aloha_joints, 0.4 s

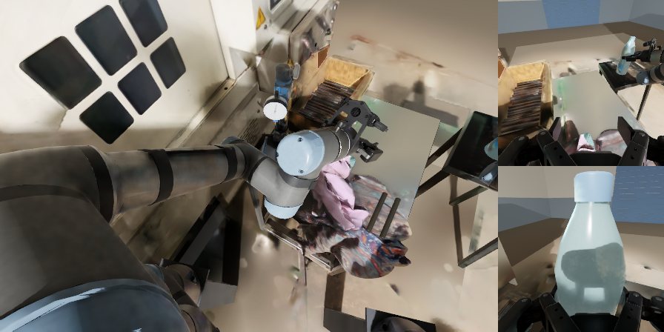R joints -122 -153 -82 31 120 -12, 731 -755 50, 94 1 -34, 1 -100 0, 81. L joints -118 -102 -124 11 81 6, 475 -151 238, 63 -52 -57, -64 -77 0, 87. Camera 64 11 748, 46 20 -86, 21 -97 -11
[-2.067, -1.783, -2.167, 0.187, 1.412, 0.108, 0.99, -2.125, -2.675, -1.423, 0.547, 2.096, -0.214, 0.92]

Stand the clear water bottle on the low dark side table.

[-2.067, -1.783, -2.167, 0.187, 1.412, 0.108, 1.00, -2.124, -2.705, -1.411, 0.567, 2.095, -0.214, 0.60]
